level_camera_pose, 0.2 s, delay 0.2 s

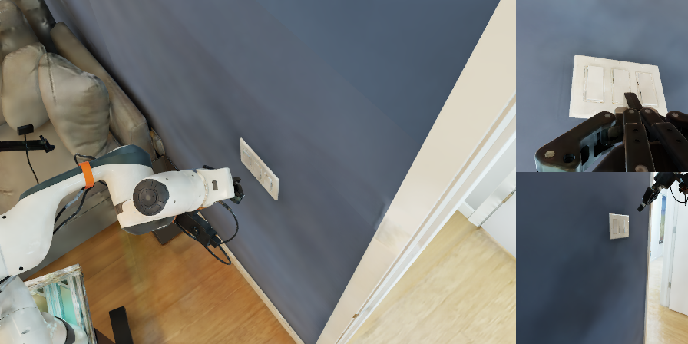R -55 1044 575, 42 75 51, -76 -1 65, 0. Camera 1515, 0 87 50, 100 0 0
R486761394542575551424499565000

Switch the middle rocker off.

R491759396543571555421500562000
